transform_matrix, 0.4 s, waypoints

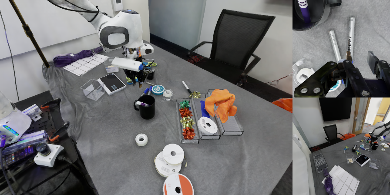R 582 -148 115, -2 -1 -100, -44 90 0, 33. Camera 265 -714 605, 40 62 -67, 81 -59 -6
matrix: -0.896 -0.444 -0.020 0.582 -0.444 0.896 -0.015 -0.148 0.024 -0.004 -1.000 0.115; gripper: 0.033

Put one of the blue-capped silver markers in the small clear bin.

matrix: -0.891 -0.453 -0.006 0.599 -0.453 0.891 0.002 -0.153 0.005 0.005 -1.000 0.097
